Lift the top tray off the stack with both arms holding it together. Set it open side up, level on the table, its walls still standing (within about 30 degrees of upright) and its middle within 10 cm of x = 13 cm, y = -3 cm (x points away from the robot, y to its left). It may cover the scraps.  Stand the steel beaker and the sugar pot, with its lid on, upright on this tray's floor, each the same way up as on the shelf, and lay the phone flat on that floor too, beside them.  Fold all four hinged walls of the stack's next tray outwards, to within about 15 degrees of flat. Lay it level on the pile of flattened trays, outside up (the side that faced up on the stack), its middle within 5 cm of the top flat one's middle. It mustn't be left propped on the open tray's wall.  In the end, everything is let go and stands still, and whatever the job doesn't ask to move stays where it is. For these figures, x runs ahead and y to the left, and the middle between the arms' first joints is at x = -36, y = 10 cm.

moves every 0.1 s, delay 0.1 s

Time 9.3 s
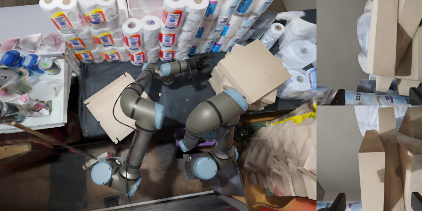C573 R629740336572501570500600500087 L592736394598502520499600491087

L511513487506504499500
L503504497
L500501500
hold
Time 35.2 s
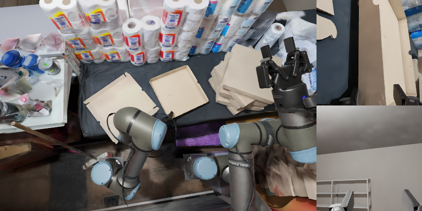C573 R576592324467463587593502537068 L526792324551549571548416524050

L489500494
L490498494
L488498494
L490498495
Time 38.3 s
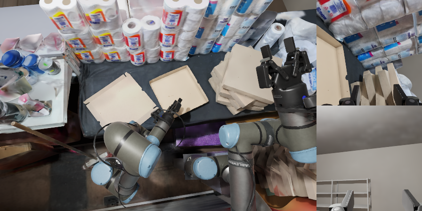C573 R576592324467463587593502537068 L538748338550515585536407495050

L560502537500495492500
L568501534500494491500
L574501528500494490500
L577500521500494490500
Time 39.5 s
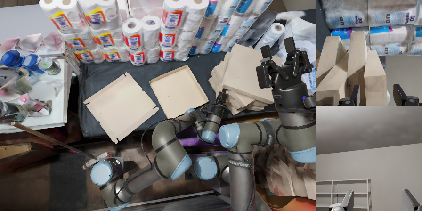C573 R576592324467463587593502537068 L607748351536501593502400500050

L508502496
L502501499
hold
hold
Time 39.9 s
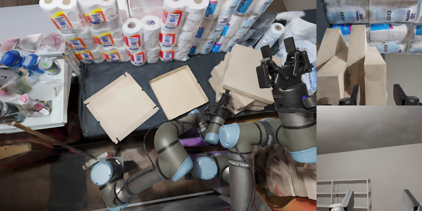C573 R576592324467463587593502537068 L610748350535500594500400500050

hold
L503501505500500500508
L505501510500500500508
L507500514500500500508
L506500514
L506500515
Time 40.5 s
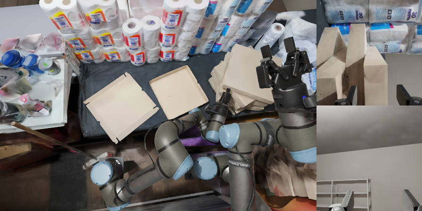C573 R576592324467463587593502537068 L612748353535500594500400500058

L506501515
L506501516
L506501515
L504501512
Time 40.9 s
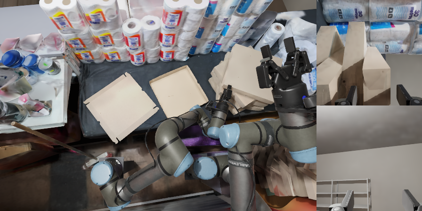C573 R576592324467463587593502537068 L614748359535500594500400500058

L503501509
L502501508
L502500505
L501500502
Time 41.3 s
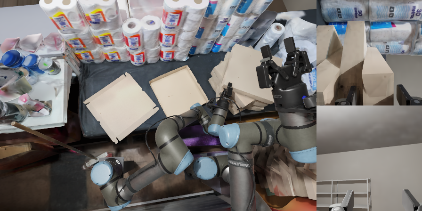C573 R576592324467463587593502537068 L615748362535500594500400500058

L500500500500500500460
L500500500500500500460
L500500500500500500460
L500500500500500500460
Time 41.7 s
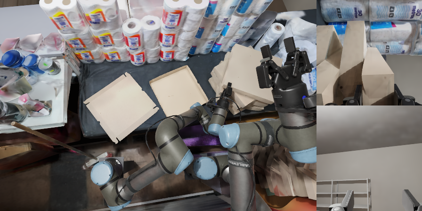C573 R576592324467463587593502537068 L615748362535500594500400500041

L500500500500500500460
L500500500500500500460
R500500500500500500460 L500497500500500500460
R500500500500500500460 L500495500
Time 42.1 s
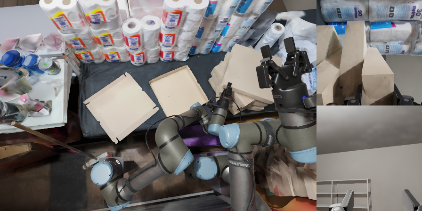C573 R576592324467463587593502537067 L615748362535500594500400500040

R500500500500500500460 L500490500
R500500500500500500460 L500486500
R500500500500500500466 L500485500
R500500500500500500475 L500486500
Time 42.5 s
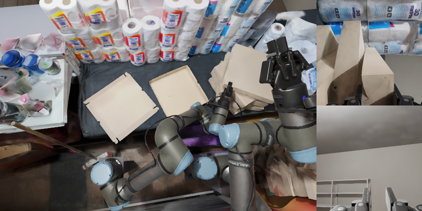C573 R576592324467463587593502537017 L616745362535501594500400501040

R500500500500500500491 L500487500
L499488499
L499490499
L499491499
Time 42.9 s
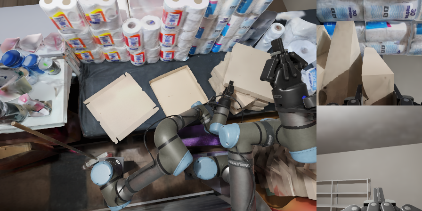C573 R576592324467463587593502537000 L616742362535501594500400501040

L500491500
L500491500
L500491500
L500491500
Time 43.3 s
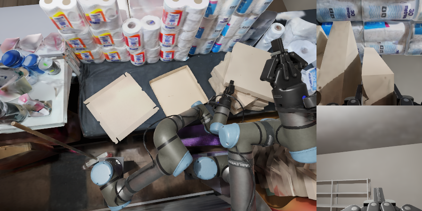C573 R576592324467463587593502537000 L616740362535501594500400501040

L500491500
L500492500
L499492499
L499493499
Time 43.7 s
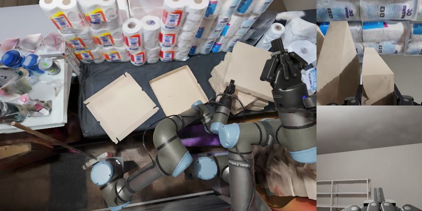C573 R576592324467463587593502537000 L616738363535501594500400501040

L499493500
L500494500
L500494500
L500494500
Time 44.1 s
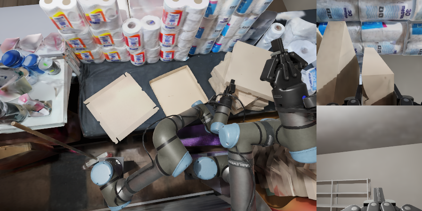C573 R576592324467463587593502537000 L616737362535501594500400501040

L500493500
L500493500
L500493500
L499493500
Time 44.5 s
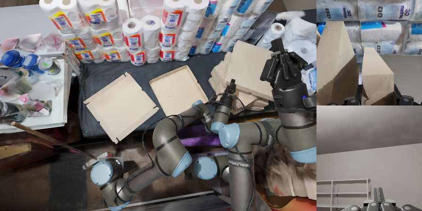C573 R576592324467463587593502537000 L616736363535501594500400501040

L499493499
L499493499
L500496500
L500496500
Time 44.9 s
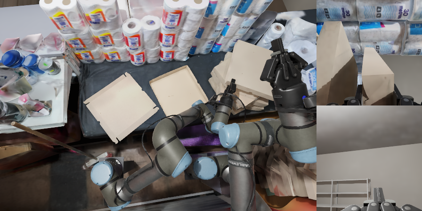C573 R576592324467463587593502537000 L616735362535501594500400501040

L500497500
L500497500
L500498500
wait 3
L500498500
L500495502499500500490
L501491504497501499490
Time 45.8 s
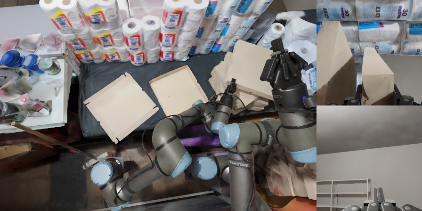C573 R576592324467463587593502537000 L616734363535500594500400501040

L502486507494501498490
L502483509492501497490
L501479510491500496490
L500475511490501495490
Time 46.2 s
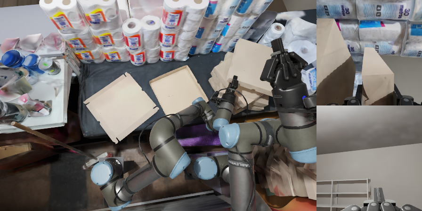C573 R576592324467463587593502537000 L616728365536506593497400508040

L498472511488500494490
L496470511486500494490
L492470510484499494490
L489467508483498493490
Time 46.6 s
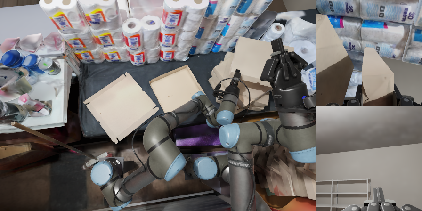C573 R576592324467463587593502537000 L616718369537518591490403524040

L484467505481497492490
L480468501480496492490
L475466498480495492490
L471469493479494492490
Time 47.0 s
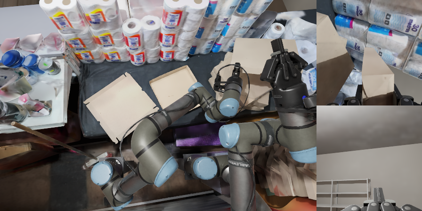C573 R576592324467463587593502537000 L610705370536536586480413545040

L467470489478492492490
L462471484478491492490
L459472480478489492490
L455473475478488492490
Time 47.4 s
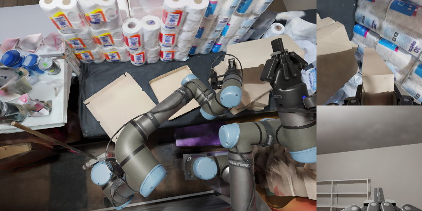C573 R576592324467463587593502537000 L597694366533555577466431564040

L453477470478487493490
L450477466479486493490
L449480463479486494490
L449482461480485494490
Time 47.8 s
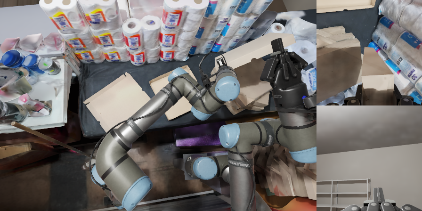C573 R576592324467463587593502537000 L580685354527572564449454573040

L450484458481485495490
L452485457482485496490
L454488457483486497490
L457489459485486497490
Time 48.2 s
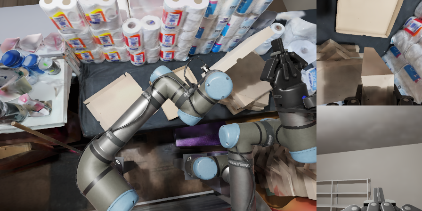C573 R576592324467463587593502537000 L562678339521584550433475570040

L461489461487487498490
L466493465488488499490
L471494470490490499490
L476495475492492499490
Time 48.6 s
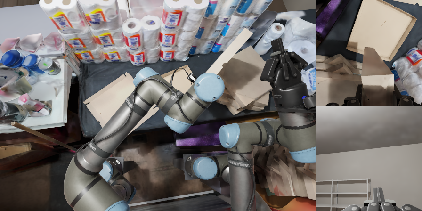C573 R576592324467463587593502537000 L548674325516591538422488561040

L482497481494494499490
L490500489496496500490
L496501496
L499502499
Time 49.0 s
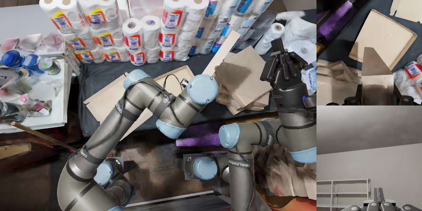C573 R576592324467463587593502537000 L542673319514593533418493556040

hold
hold
L500502500
L500502500
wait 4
L500501497498499499490
L497502488493495497490
L494502475484489493490
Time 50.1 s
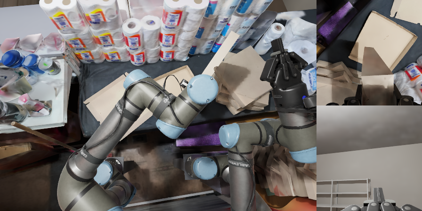C573 R576592324467463587593502537000 L541674318514594531417494555040

L490497461476483490490
L489492449470477488490
L489485440465472488490
L491477435462469489490
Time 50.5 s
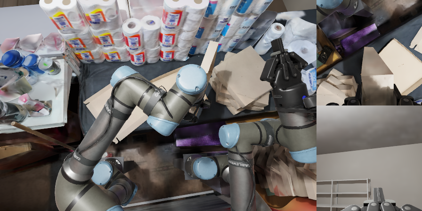C573 R576592324467463587593502537000 L538673303521598505407519532040

L494468435461467490490
L497462438461467492490
L499459446463469493490
L501460457468474495490
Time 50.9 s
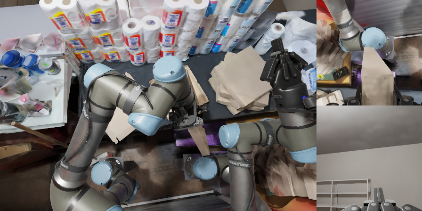C573 R576592324467463587593502537000 L536662279538587469408533479040

L502466469475479496490
L502477481484487498490
L501489492493494499490
L500496498
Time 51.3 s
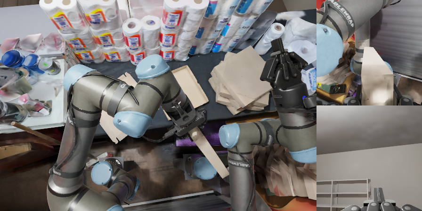C573 R576592324467463587593502537000 L537652269551574456418526449040

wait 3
R500501501
R499504506498500498500
R499509512495500496500
R498515520491500494500
